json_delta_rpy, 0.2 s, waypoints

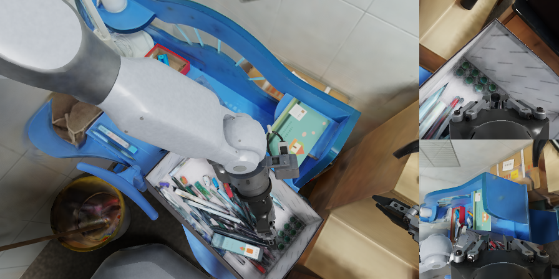R 504 -233 255, 23 70 -68, -4 -69 -72, 26. L 375 -153 44, -29 -59 -75, -75 -35 56, 16. Camera 289 -29 780, 27 17 -95, 56 -83 1

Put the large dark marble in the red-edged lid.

{"right": {"position": {"x": 0.2, "y": -0.1, "z": 0.2}, "rotation": {"roll": 0.1, "pitch": 0.0, "yaw": 0.0}}, "left": {"position": {"x": 16.5, "y": 6.7, "z": 19.7}, "rotation": {"roll": -0.1, "pitch": -0.2, "yaw": 0.0}, "grip": 0.07}}
